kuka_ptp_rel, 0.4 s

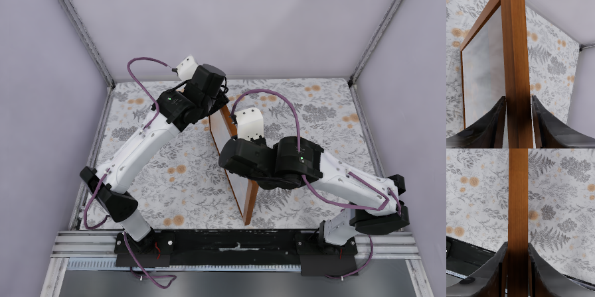R joints 77 90 114 -83 42 47, 159 -21 348, 73 24 -64, 31 -95 1, 20. L joints -43 95 110 -54 -28 -61, 360 50 341, 82 -11 -56, 26 -80 54, 29. Camera -158 19 959, 49 2 -87, 1 -100 -2

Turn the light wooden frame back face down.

R: PTP_REL {A1 -3.68, A2 1.03, A3 1.29, A4 -2.16, A5 1.05, A6 2.62}
R: GRIP(0.0)
L: PTP_REL {A1 0.45, A2 8.00, A3 9.37, A4 -0.01, A5 5.07, A6 3.38}
L: GRIP(22.9)
